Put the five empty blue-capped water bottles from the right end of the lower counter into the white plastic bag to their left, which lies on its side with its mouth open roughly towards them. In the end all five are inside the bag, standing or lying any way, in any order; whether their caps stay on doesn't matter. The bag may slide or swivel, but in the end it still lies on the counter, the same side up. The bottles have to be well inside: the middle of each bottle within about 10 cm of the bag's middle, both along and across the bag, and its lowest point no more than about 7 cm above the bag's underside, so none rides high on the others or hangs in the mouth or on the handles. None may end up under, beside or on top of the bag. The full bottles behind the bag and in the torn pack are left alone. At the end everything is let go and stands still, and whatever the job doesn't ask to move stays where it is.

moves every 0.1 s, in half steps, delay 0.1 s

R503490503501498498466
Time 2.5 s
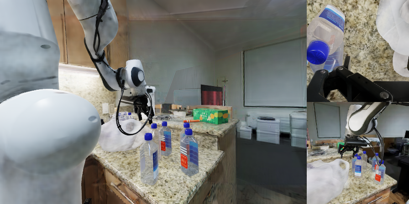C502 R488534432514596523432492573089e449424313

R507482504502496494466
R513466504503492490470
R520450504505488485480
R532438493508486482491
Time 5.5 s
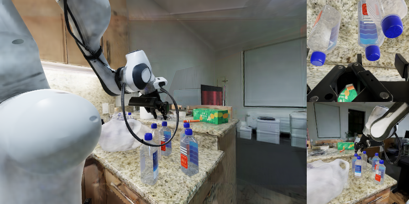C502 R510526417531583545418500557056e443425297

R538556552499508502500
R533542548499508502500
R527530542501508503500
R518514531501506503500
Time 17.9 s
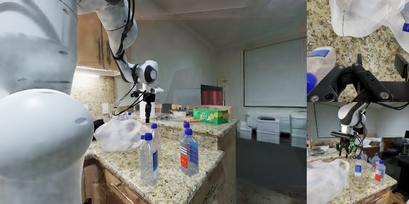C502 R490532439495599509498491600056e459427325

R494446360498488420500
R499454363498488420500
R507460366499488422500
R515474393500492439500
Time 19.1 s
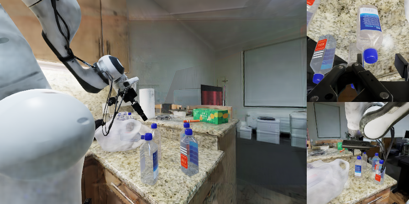C502 R489524411552585509482501598056e429428296

R512494495502502494500
R512494495
R508496496
R503496497
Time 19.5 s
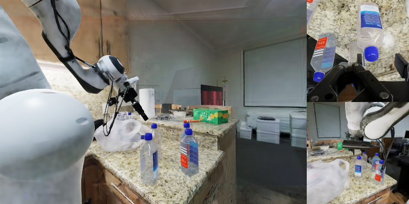C502 R491524411553584509483500599056e429428296

hold
hold
hold
hold
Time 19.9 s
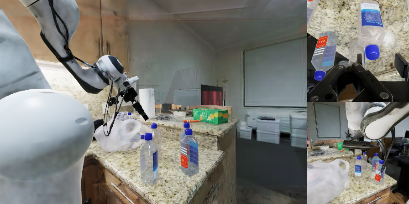C502 R491523411554584509483500599056e428428295

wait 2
R508510502
R516518503
R536538507499502502500
R549554509
R550562514499504504500
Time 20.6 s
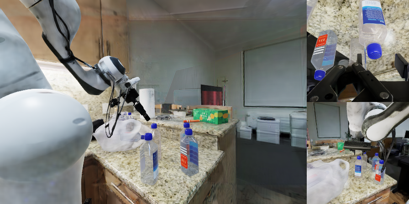C502 R494525410555583509483500599056e428428297

R548564515
R534552517
R522542515
R510526516
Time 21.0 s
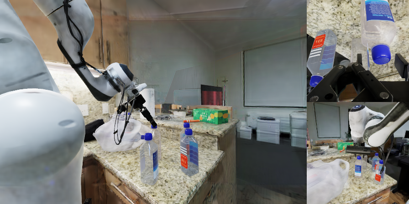C502 R502533411555583508485500599056e432426304

R502514513
R500506515
R500502515
R500502513499502502460
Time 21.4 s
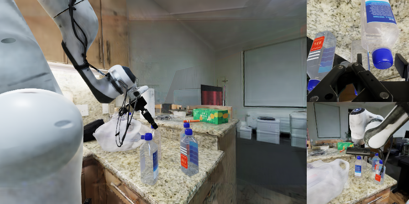C502 R502535411554583508485500599056e433426306

R500502513499502502460
R501504511499502502460
R502504507499500502460
R501504503499500502469
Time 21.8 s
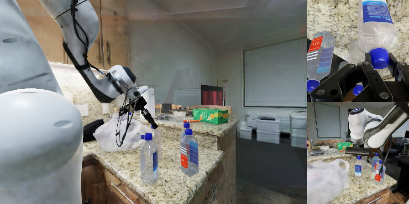C502 R502535412554584509485500599031e434426306

R500504500499500502470
R499504497498500499470
R499504497
R499504496
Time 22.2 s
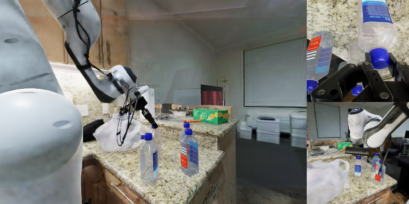C502 R502535413554584509485500599031e435426307

R497504495
R497502495
R497502495
R499502496
R499502496
R499502496
R499502496
R499502496
R499502496
R499502496
R499502496
R499502497
R499502497
R499502497
R499502497
R499492497499500502490
R500482500
R504464508500502513490
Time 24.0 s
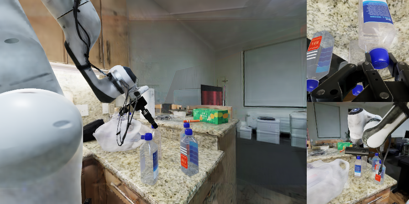C502 R502535412554584507485501599031e435426307

R507446519502504521490
R514438542502506540490
R519434565505508552490
R526452584505508564490
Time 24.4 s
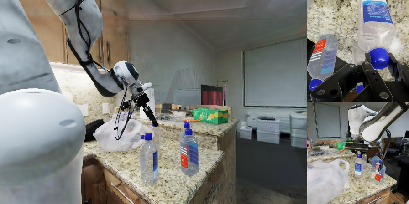C502 R503530413542591503492500600031e439425308

R530472598505508571490
R533496607506510575490
R538512613508510576490
R539524617509512576490
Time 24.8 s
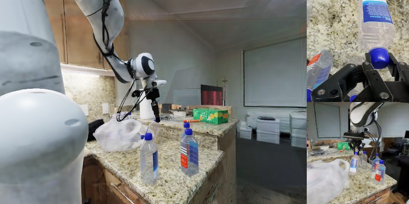C502 R506530422508600501501499600031e454426317

R540528618510512574490
R543528616512514575490
R545526615513514573490
R545526615513514571490
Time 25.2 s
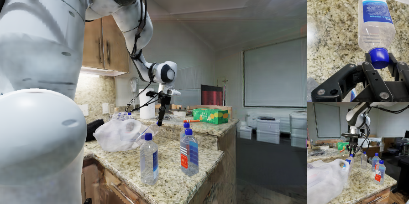C502 R508537432474597502509500600031e471431331

R545524615514514569490
R535516601514512555490
R527508586515508540490
R517492566514506523490
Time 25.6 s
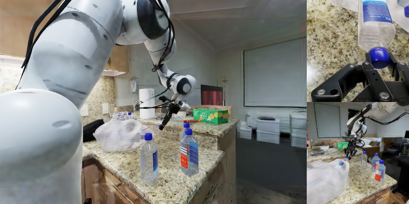C502 R510546442444583506516504599031e488443343

R511476552513502511490
R511464539511502504490
R516458530513502500490
R519460525511504499490
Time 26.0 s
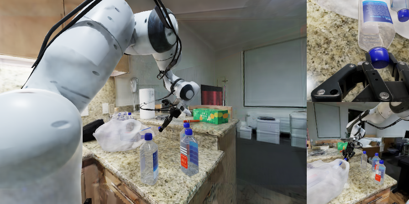C502 R509548447438578507516504599031e494449347

R522464524511504499490
R522466522511504499490
R522466522509504499490
R520472517509502499490
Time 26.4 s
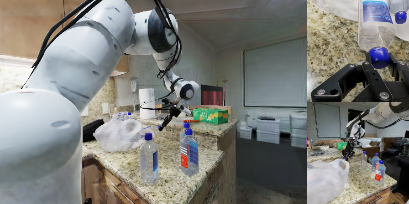C502 R510546448438578509517503598031e494449347

R516480509507502498490
R508490501
R503498497
R499500496
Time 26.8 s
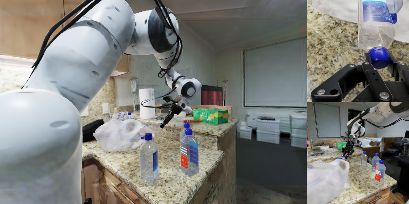C502 R512544450438578512518500598031e494449346

R497500495
R497500495
R497500495
R495500494
R495502496
R497502497
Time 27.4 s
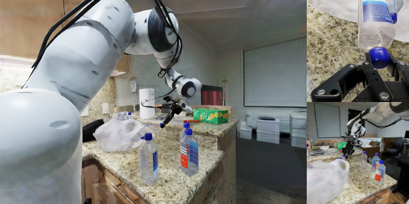C502 R512544450438578512518499598031e494449346

hold
hold
hold
R501502504
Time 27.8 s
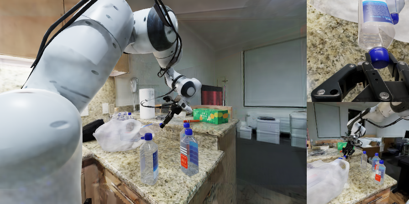C502 R511544449438578511518500598031e493448346

R501502504
R489508503499500502490
R476514503501498504490
R447530502501496511490
R421544504501496517490
R398558510502496521490
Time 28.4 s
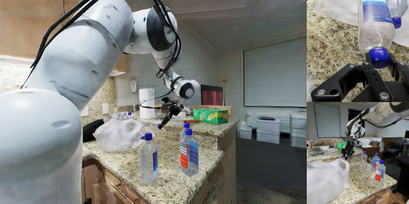C502 R505546449434575510516501599031e493449347

R383568518503498524490
R384574528505502525490
R388574536507506525490
R403566543507510523490
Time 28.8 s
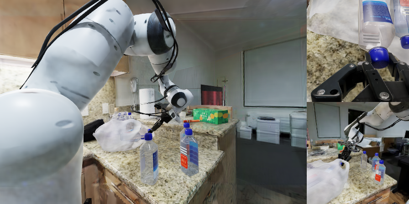C502 R489554450427567510515502599031e492450349

R417558545508512521490
R434548544507512517490
R444540543506510514490
R458530535503508509490
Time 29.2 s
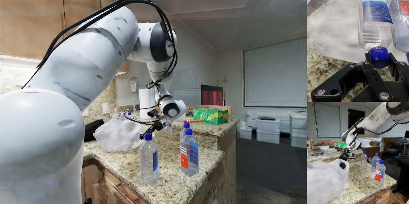C502 R476563455421559517521501598031e493453352

R467522532504506508490
R477514526503504505490
R485510522
R490506520
